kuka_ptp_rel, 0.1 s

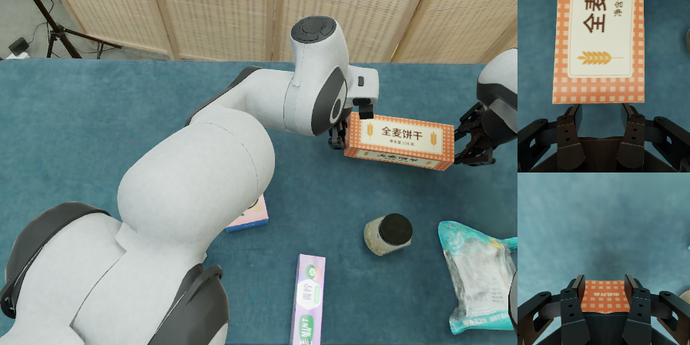R joints -17 33 -7 -101 23 127 14, 602 -462 100, 1 26 -97, -99 11 2, 46. L joints -29 53 -5 -72 -19 131 31, 632 -213 92, -5 -33 -94, -99 10 2, 46. Camera 240 -29 852, 36 0 -93, 2 -100 1

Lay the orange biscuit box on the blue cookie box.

R: PTP_REL {A1 0.95, A2 -1.24, A3 0.31, A4 -1.79, A5 -0.05, A6 0.83, A7 0.67}
L: PTP_REL {A1 0.98, A2 -2.09, A3 -0.18, A4 -3.40, A5 -0.68, A6 1.12, A7 1.21}
